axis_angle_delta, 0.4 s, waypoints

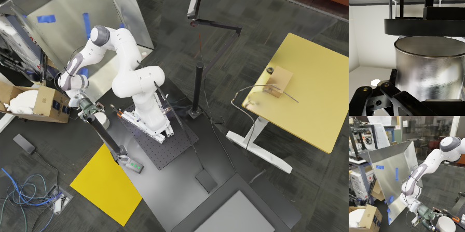R 157 249 53, -100 -8 -3, 8 -100 0, 87. Camera -615 259 1280, 37 -28 -89, -63 -78 -1

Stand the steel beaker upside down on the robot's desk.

position: -1.8 -0.2 -1.2; rotation: -0.23 0.84 0.49 2.0; gripper: 4.8
